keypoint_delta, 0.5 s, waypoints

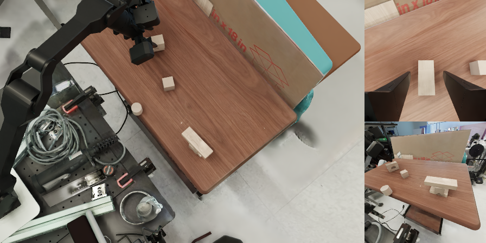R -83 1045 537, 52 85 11, 22 -1 -98, 50. Camera 1115, 0 96 27, 100 0 0

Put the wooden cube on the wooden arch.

R499487499501500507503500498
